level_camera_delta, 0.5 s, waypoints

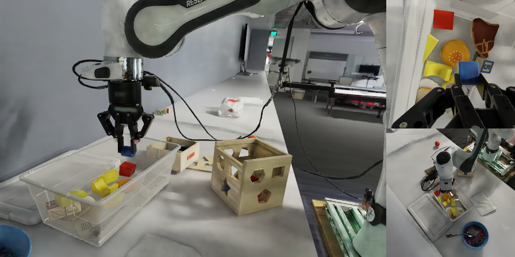R -148 230 561, 4 100 -2, 99 -4 -13, 29. Camera 357, 2 29 96, 100 -8 0

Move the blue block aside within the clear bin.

R465467391502521503471
